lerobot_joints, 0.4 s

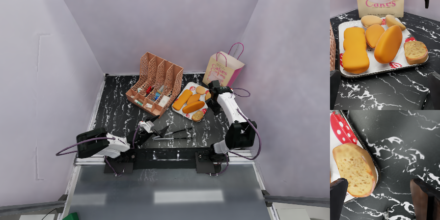R joints 5 83 71 -67 22 65, 278 -313 156, 22 -38 -90, -88 -47 -1, 62. L joints -66 73 5 83 -18 5, 174 30 191, 65 -72 24, -74 -67 -1, 88. Camera -196 10 951, 51 0 -86, 0 -100 -1
{"right_j1.pos": 5.4, "right_j2.pos": 83.5, "right_j3.pos": 71.3, "right_j4.pos": -67.2, "right_j5.pos": 22.3, "right_j6.pos": 65.3, "right_grip.pos": 68, "left_j1.pos": -66.4, "left_j2.pos": 73.5, "left_j3.pos": 5.0, "left_j4.pos": 82.6, "left_j5.pos": -18.0, "left_j6.pos": 4.7, "left_grip.pos": 97}

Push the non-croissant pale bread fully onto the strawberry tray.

{"right_j1.pos": 14.3, "right_j2.pos": 82.6, "right_j3.pos": 58.7, "right_j4.pos": -55.9, "right_j5.pos": 24.9, "right_j6.pos": 79.5, "right_grip.pos": 39, "left_j1.pos": -66.4, "left_j2.pos": 73.5, "left_j3.pos": 5.0, "left_j4.pos": 82.6, "left_j5.pos": -18.0, "left_j6.pos": 4.7, "left_grip.pos": 98}
